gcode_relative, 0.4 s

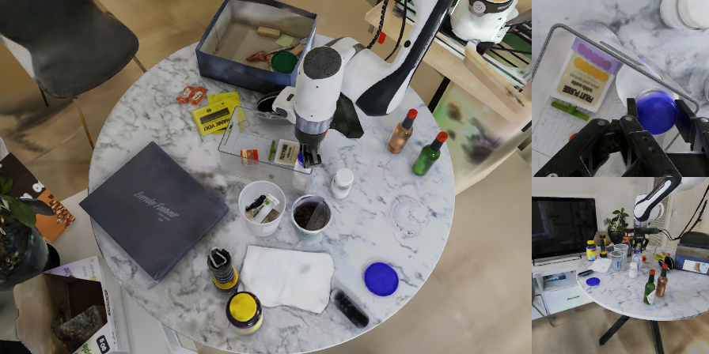R 720 -7 141, 1 0 -100, 50 87 1, 40. Camera 1135 309 1049, -30 -34 -89, -74 67 0

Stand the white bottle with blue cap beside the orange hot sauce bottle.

G91 G1 X-0.1 Y-12.5 Z51.5 A0.0 B-0.1 C0.1 S0.1
